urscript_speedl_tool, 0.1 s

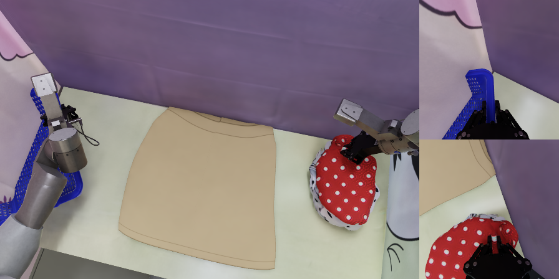R 354 934 330, -31 94 17, 52 1 86, 9. L -411 940 452, -37 62 69, 92 14 37, 17. Camera 1063, 0 93 36, 100 0 0

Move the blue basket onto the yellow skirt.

speedl(in_tool([0.059, -0.016, -0.118, 0.03, 0.09, -0.03]), a=5) # right
rq_move(255) # right
speedl(in_tool([0.009, 0.114, -0.062, -0.22, 0.04, 0.20]), a=5) # left
rq_move(255) # left
